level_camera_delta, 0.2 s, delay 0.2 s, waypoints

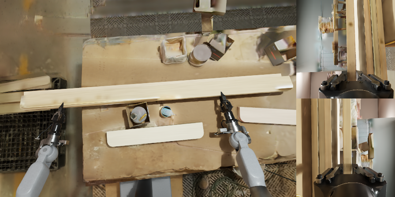R 456 987 175, -19 18 96, -2 -98 18, 19. L -530 987 106, 13 17 98, 1 98 -18, 19. Camera 1088, 0 99 14, 100 0 0

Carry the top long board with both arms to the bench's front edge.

R500432506509501501481 L498434506510500500481
